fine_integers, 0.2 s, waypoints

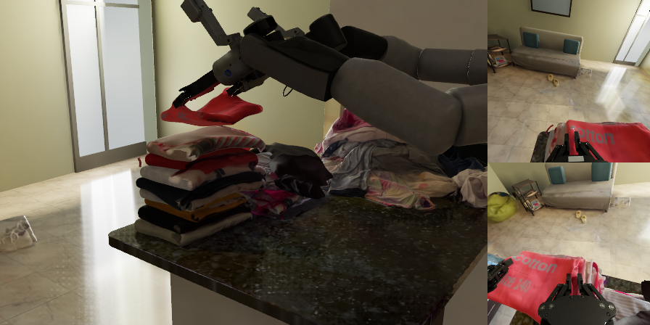R 688 -103 310, 85 -1 -53, -13 -97 -19, 12. L 760 59 304, 80 -36 -48, -34 -93 15, 10. Camera 372 1028 443, 24 -94 -26, -97 -25 0
68786,-10322,31013,-26359,3149,-14657,1175,75993,5941,30419,24516,-3224,13989,1020

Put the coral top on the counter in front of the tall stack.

64251,-7953,30640,-25831,3211,-14212,0,70966,8496,30174,24366,-2560,13868,0
